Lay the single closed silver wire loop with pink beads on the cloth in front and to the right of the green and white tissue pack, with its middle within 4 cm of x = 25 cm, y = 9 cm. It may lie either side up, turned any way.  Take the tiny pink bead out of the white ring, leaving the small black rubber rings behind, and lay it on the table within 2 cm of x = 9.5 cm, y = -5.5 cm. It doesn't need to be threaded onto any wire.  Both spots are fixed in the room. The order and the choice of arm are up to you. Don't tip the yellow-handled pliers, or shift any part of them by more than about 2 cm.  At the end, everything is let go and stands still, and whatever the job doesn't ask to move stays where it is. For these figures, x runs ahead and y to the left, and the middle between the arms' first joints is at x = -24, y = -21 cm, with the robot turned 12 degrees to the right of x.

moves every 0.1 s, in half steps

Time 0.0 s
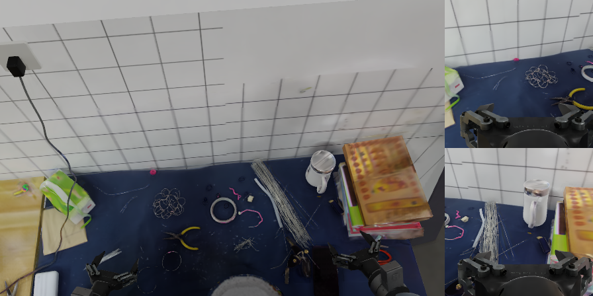C561 R580790335475555580595499530103e591747186 L421794323511555583598506483104e443759179

L517512497487506506460
L535524496474512512460
L549522499471516515460e275368489
L552526495469516513460
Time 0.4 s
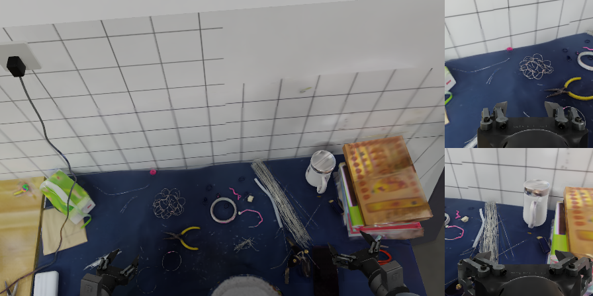C561 R580790335475555580595499530103e591747186 L426797324511566574597510477057e419747182

L556544481461518515460e204272600
L561550478458520517468e253304668
L560544480462520518484e318352701
L555534485467518516494
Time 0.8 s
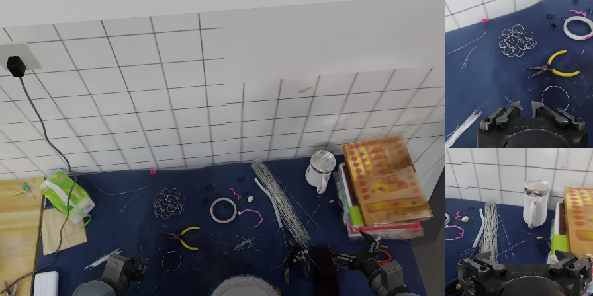C561 R580790335475555580595499530103e591747186 L436806320510584553592512464020e375713211

L548530490469516515500
L544528494469518515500
L540530495469516515500
L540532495467516514500
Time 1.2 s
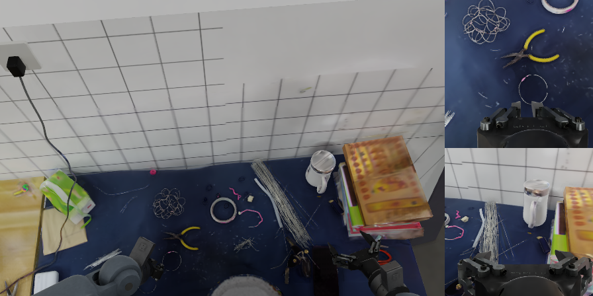C561 R580790335475555580595499530103e591747186 L446812316506595530587510451019e367702250

L513514508484510511500
L515514509488506508500
L520518500482506509500e540444621
L522516504482510509500e552434629
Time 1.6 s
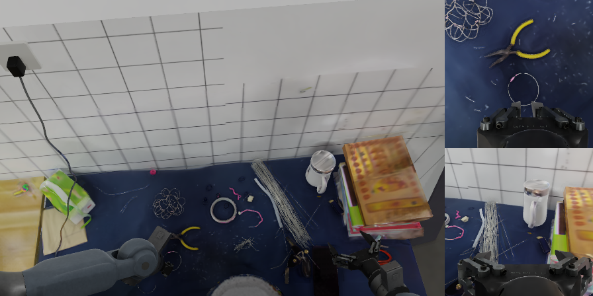C561 R580790335475555580595499530103e591747186 L451815315502598517583508444019e372693275

L507508507491506506500
L507508505493502505500
L510510500491502505500e542460562
L509508504493504505500e549452566
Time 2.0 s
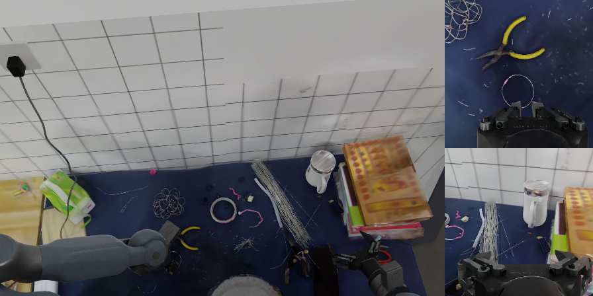C561 R580790335475555580595499530103e591747186 L453817315499599511581507442019e380686289

L503506505493504505500
L506508501493504505500
L508508501493504505500e548464549
L510508502493504503500e558456551
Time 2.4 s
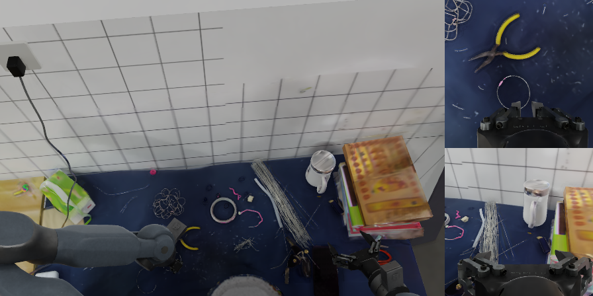C561 R580790335475555580595499530103e591747186 L455818315497600505579506439019e388680298

L501502506
L497502504
Le513490508
Le513490508
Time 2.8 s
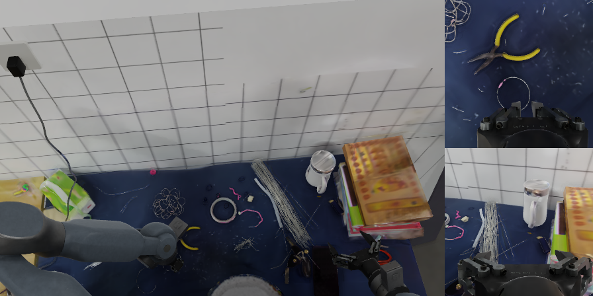C561 R580790335475555580595499530103e591747186 L455819315496600505579506438019e392676302

hold
hold
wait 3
L504502501
L508504503
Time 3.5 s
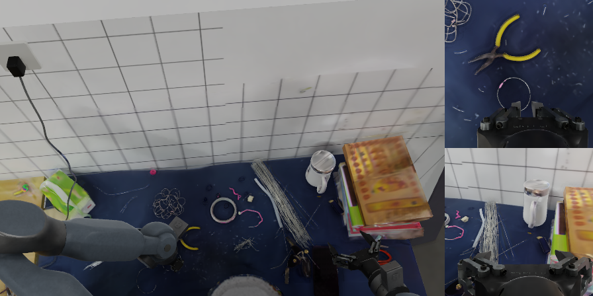C561 R580790335475555580595499530103e591747186 L455819315496600505579506439019e393675303

L509506504e540476527
L509508504e547470531
L505506505
L506506503
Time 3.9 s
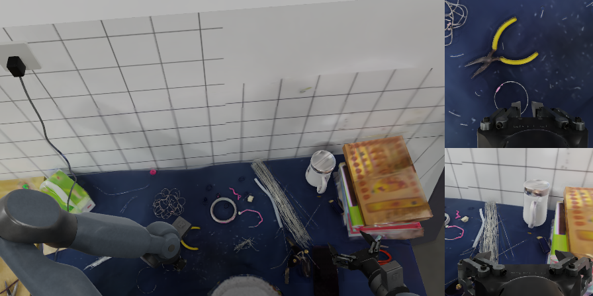C561 R580790335475555580595499530103e591747186 L457820316496600505579506439019e400672307

L508508501e529492519
L508510501e533488522
L502508502
L500508502
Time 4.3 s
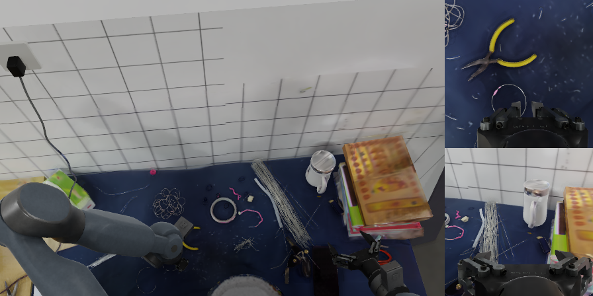C561 R580790335475555580595499530103e591747186 L458822316496600505579506439019e404671310

L500508500
L500506500e522492512
L500506500e526490513
L500506502
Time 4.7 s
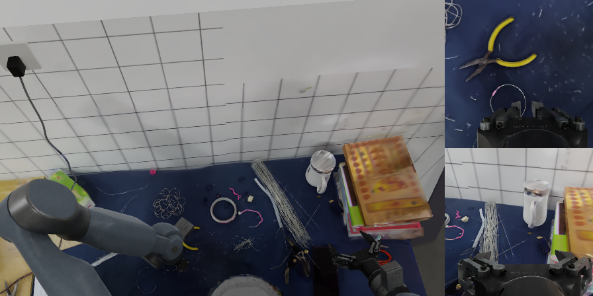C561 R580790335475555580595499530103e591747186 L458823316496600505579506439019e406670311

L500506502
L500506500
L500506500
L500500500
hold
L500498500
hold
L500502500
L500504498
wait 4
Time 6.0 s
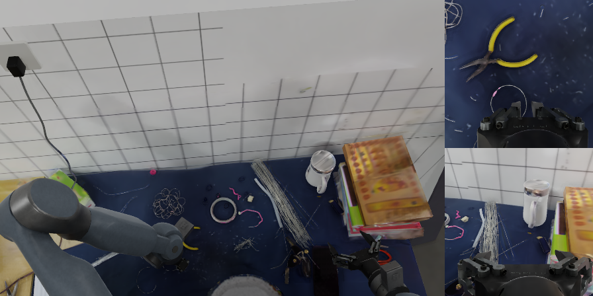C561 R580790335475555580595499530103e591747186 L458824316496600505579506439019e407670312

L500504500500500500482
L500504500500500500482
L500504498500500500489
hold
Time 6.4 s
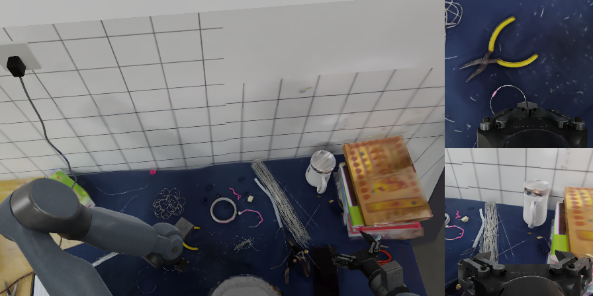C561 R580790335475555580595499530103e591747186 L458824316496600505579506439002e407670312

L500492498
L500484498
L498468500
L496458499e506454477
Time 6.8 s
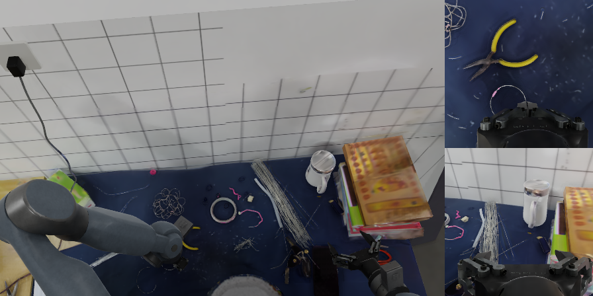C561 R580790335475555580595499530103e591747186 L458820317496600505579506439002e406667310

L489454504e506446468
L478454508
L483472505
L494490501
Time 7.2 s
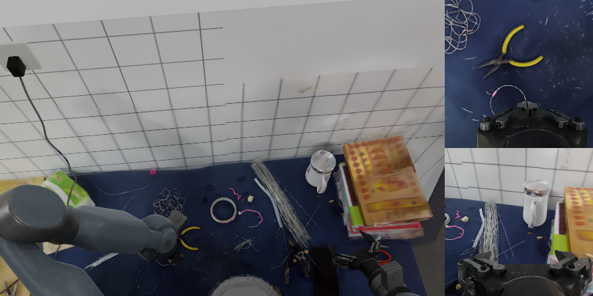C561 R580790335475555580595499530103e591747186 L455813318496600505579507439002e406660304

L501500496
hold
hold
L474498512
L447494523
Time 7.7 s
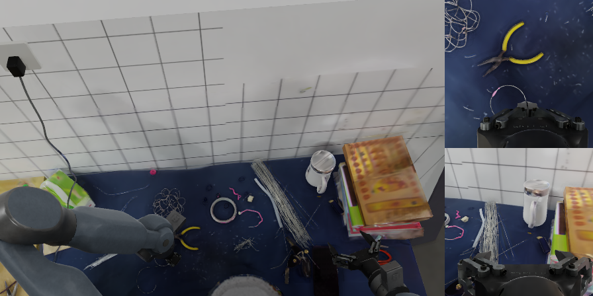C561 R580790335475555580595499530103e591747186 L452813318496600504578506438002e405659303

L450494528e501476482
L450494530e514470488
L439494534
L428494538
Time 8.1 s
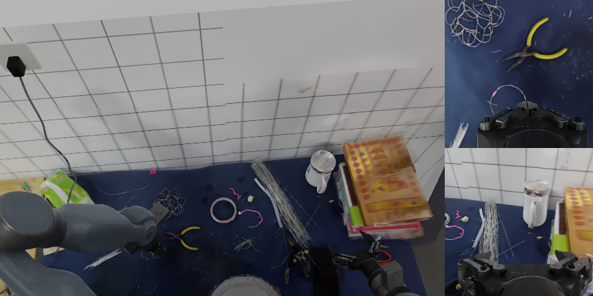C561 R580790335475555580595499530103e591747186 L441812324496600504578506438002e404655299

L430496538e506482489
L430498538e520478500
L428498540
L428502540
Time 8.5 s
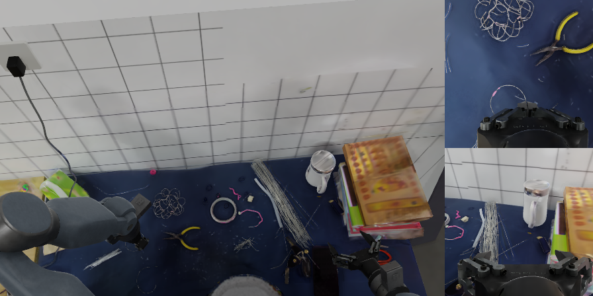C561 R580790335475555580595499530103e591747186 L428812330496600504578506438002e404653297

L428504540e507498505
L428506538e516498513
L429512536
L435518533
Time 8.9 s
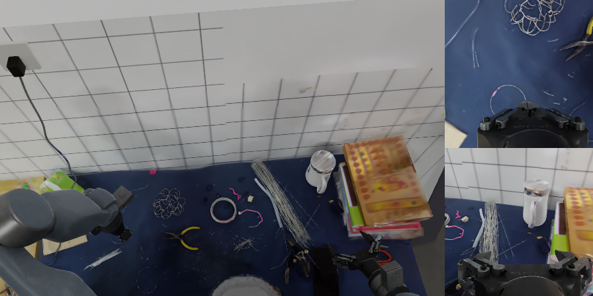C561 R580790335475555580595499530103e591747186 L415814336496600505578506438002e405654299

L446520529
L457516523e505514519
L475508514e513504517
L486514510
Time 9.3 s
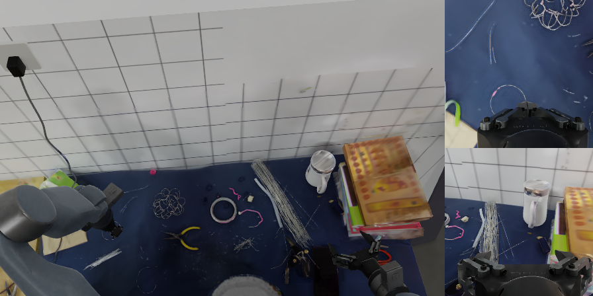C561 R580790335475555580595499530103e591747186 L408816339496600505579506439002e405657301

L493520507
L493522505
L493518507
L495514507
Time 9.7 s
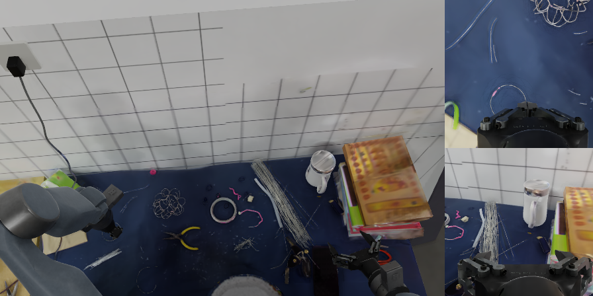C561 R580790335475555580595499530103e591747186 L407820339496600504579506439002e405660303

L495512507
L495512507
L495514507
L495512507
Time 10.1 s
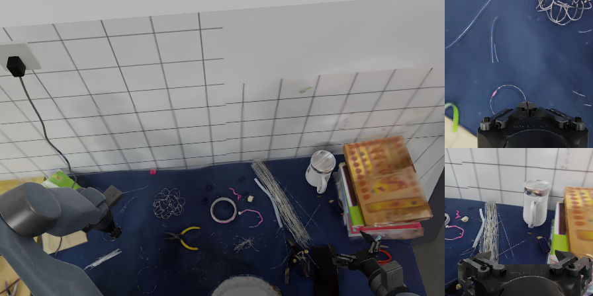C561 R580790335475555580595499530103e591747186 L406823340496600505579506439002e404662305

L497506506500500500514
L497502504500500500512
L499500504502500500509
hold
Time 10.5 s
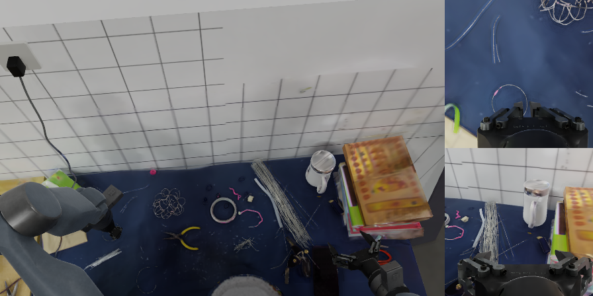C561 R580790335475555580595499530103e591747186 L406823341496600505579506439013e404662305

hold
hold
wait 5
L508472503
L513446504
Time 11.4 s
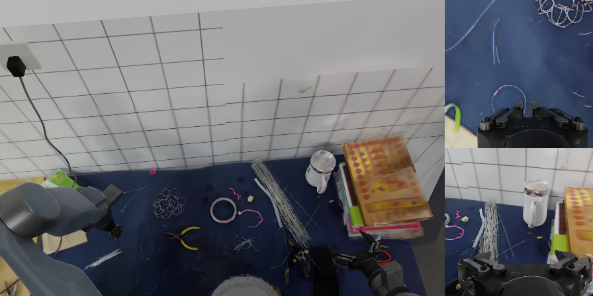C561 R580790335475555580595499530103e591747186 L407820341496600505579506439013e405660304

L536448516500498500500
L553466520498496500500
L565474524498496500500
L540482517
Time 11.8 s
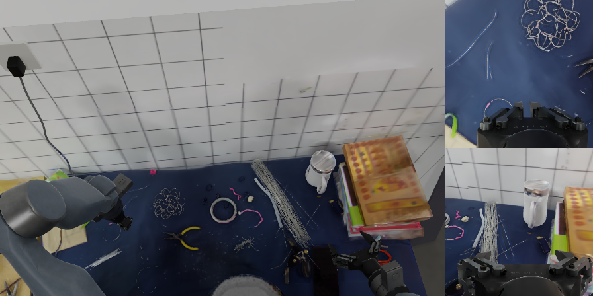C561 R580790335475555580595499530103e591747186 L417813345496600505581506441013e410655304

L544490518500498500500e545488522
L555494522500494502500e558490530
L566494528500494502500
L542498516
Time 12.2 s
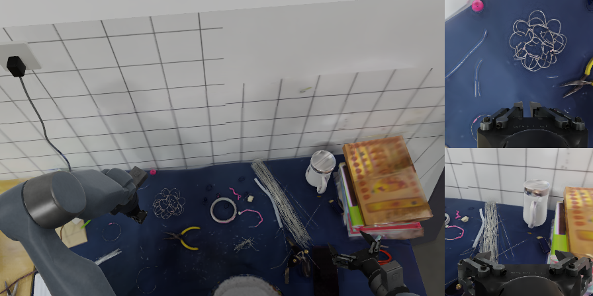C561 R580790335475555580595499530103e591747186 L428811349496600505583506445013e419653308

L543498520500498500500
L555498524500494502500e543500522
L570496531500494500500e548502525
L543498522
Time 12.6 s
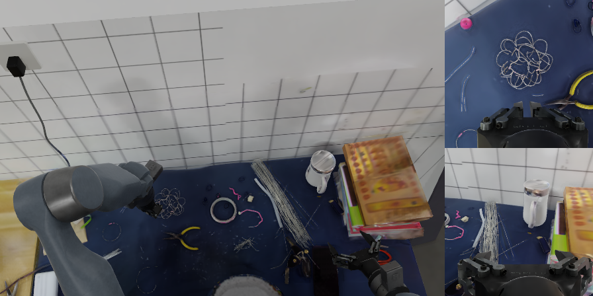C561 R580790335475555580595499530103e591747186 L439810354496600504585505448013e426654312

L541500521500498502500
L554500526500494502500
L571500533500494500500
L543500522e510514512
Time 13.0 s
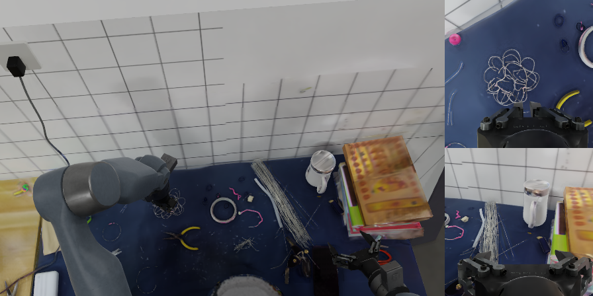C561 R580790335475555580595499530103e591747186 L450810358496600504587506451013e432655315

L545504522500498500500e504518513
L556506526500494500500
L572508531502494500500
L547506522e502524514
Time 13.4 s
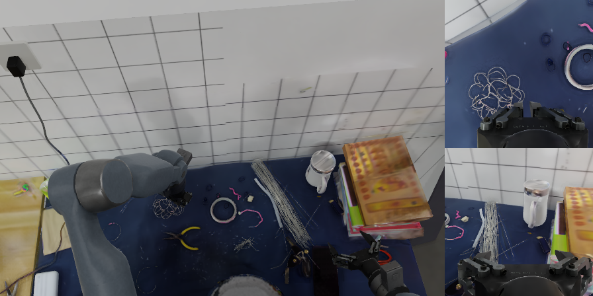C561 R580790335475555580595499530103e591747186 L461811363495600504589506455013e436658318

L545508522500498500500e489532516
L556510526498494500500
L571510533500494500500
L546506524e495534517
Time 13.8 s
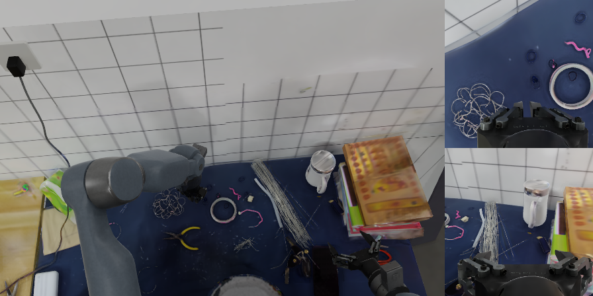C561 R580790335475555580595499530103e591747186 L472813368495600504590506458013e438664322

L544506524500496500500e479542517
L553510524500492498500
L561508525
L547506522500496500500e501540516
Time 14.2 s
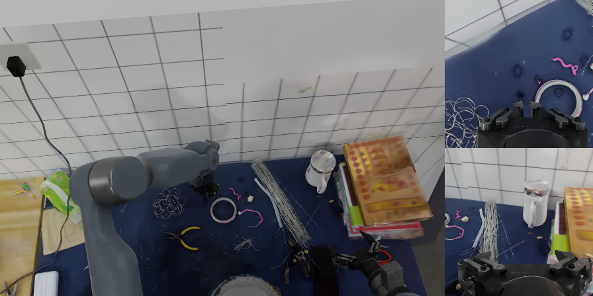C561 R580790335475555580595499530103e591747186 L481814372494600504592507461013e439670325

L528504515e478542512
L524506512
L523504510
L523504510500498500500e519510507
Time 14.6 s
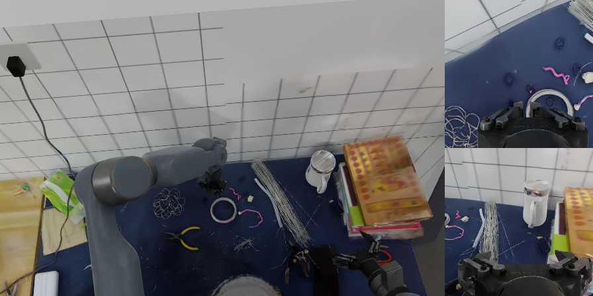C561 R580790335475555580595499530103e591747186 L486815374495600504593506462013e440674327

L517504509e509510506
L515504507
L513502506
L511502508500498500500e508508503
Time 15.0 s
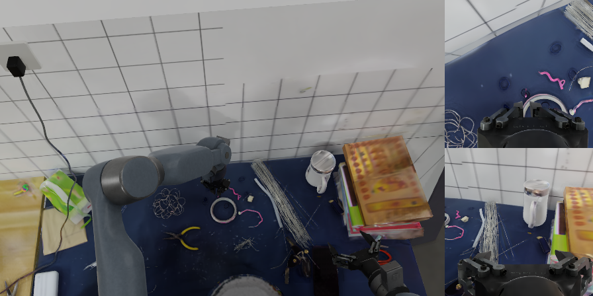C561 R580790335475555580595499530103e591747186 L489815375495600503593506463013e443675328

L511502508e504510503
L513502506
L508502501
L506502501
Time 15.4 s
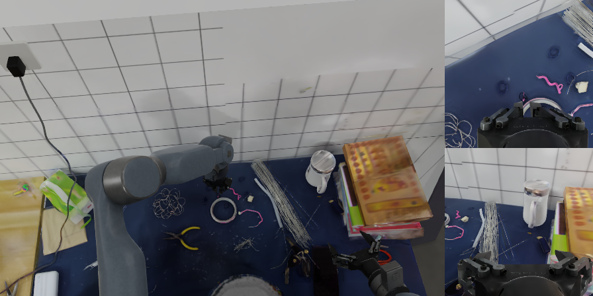C561 R580790335475555580595499530103e591747186 L491815376495600504593506464013e444676328

hold
hold
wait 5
L497514506
L494524509
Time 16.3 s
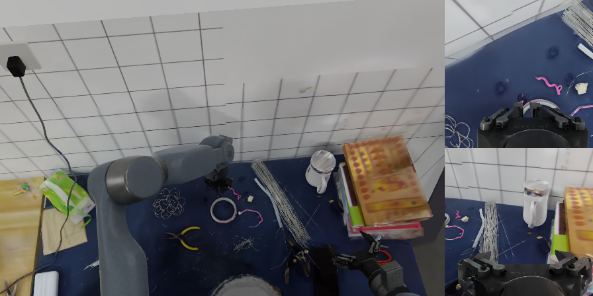C561 R580790335475555580595499530103e591747186 L491817377495600503593505464013e445677329

L491522506
L495518505e487524506
L497516506e483526505
L497516504
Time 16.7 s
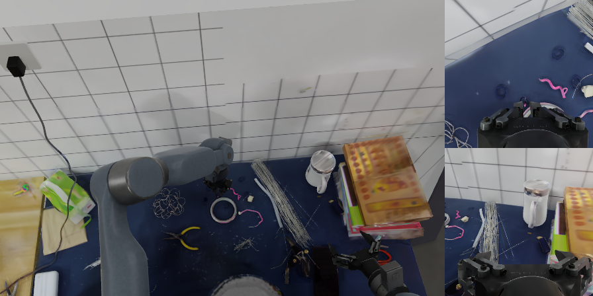C561 R580790335475555580595499530103e591747186 L490821377495600503593506464013e444681330

L498508500
L501504496e467524502
L501506496e463530502
L501514492
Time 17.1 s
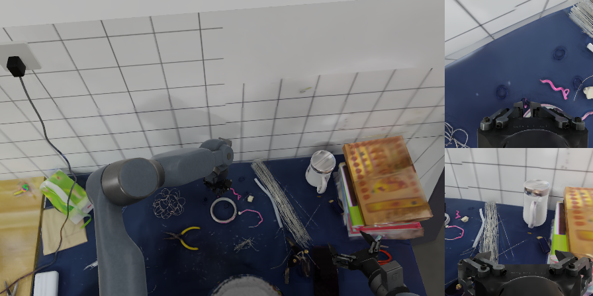C561 R580790335475555580595499530103e591747186 L491822377495600504593506464013e441684330

L499514494
L498508500e486518502
L498504502e486514502
hold
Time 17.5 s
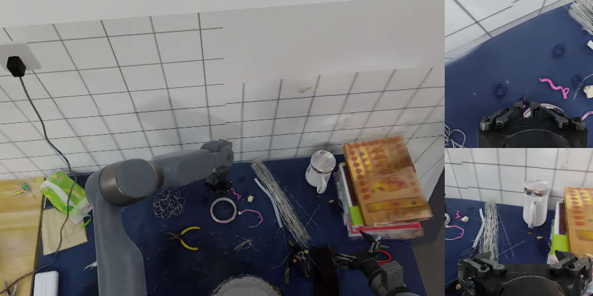C561 R580790335475555580595499530103e591747186 L491824377495600503593506464013e440686331

hold
hold
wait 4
L498502500500498500487
L498502500500498500487
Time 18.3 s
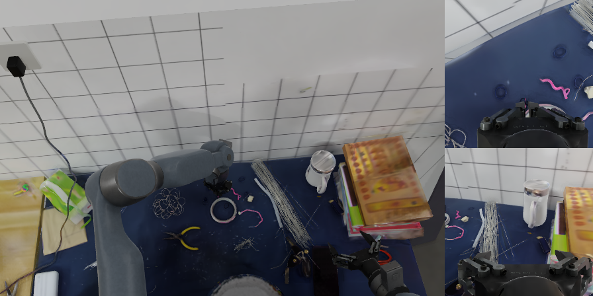C561 R580790335475555580595499530103e591747186 L491824377495600503593506464005e440686331

L498502500500500500493
hold
hold
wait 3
L498492500
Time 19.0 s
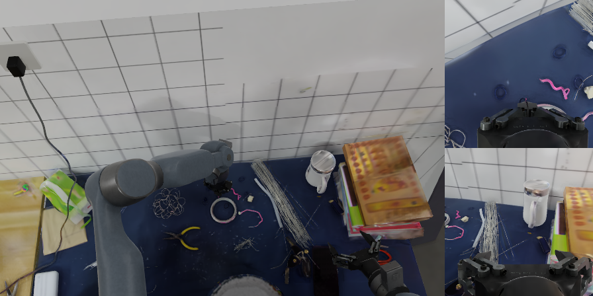C561 R580790335475555580595499530103e591747186 L490824377495600503593506464002e440685330

L498484500
L500466498
L505454497
L494450491
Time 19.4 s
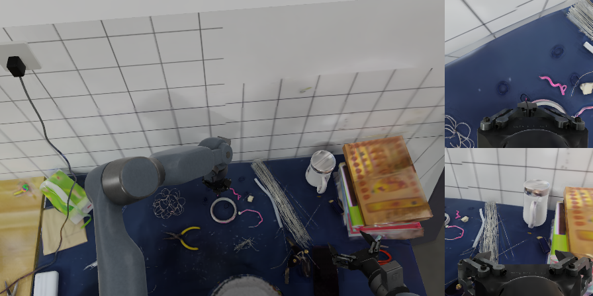C561 R580790335475555580595499530103e591747186 L490817376495600503593506464002e442679329

L485452481
L491472484
L499488494e484498497
L503498496e490506500
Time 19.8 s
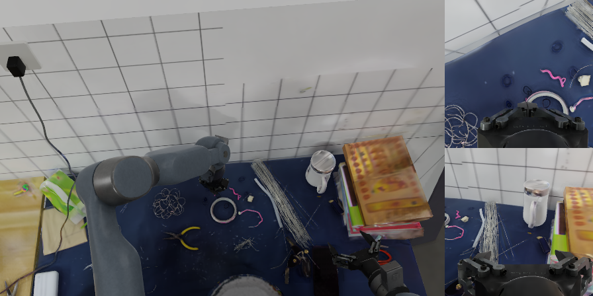C561 R580790335475555580595499530103e591747186 L488813374495600504593506464002e440674327

L504498499
hold
hold
hold
